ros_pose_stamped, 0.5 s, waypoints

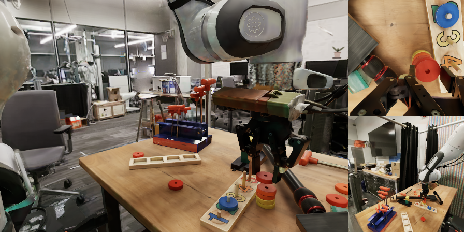R 459 -122 71, 1 1 -100, 4 100 1, 35. Camera 65 -308 277, 63 75 -21, 76 -65 -2
pose: {position: {x: 0.4594, y: -0.1219, z: 0.0710}, orientation: {x: 0.018, y: 1.000, z: 0.004, w: 0.003}}
gripper: {position: 0.0355}

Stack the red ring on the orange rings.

pose: {position: {x: 0.4622, y: -0.1235, z: 0.0713}, orientation: {x: 0.018, y: 1.000, z: 0.001, w: 0.002}}
gripper: {position: 0.0000}
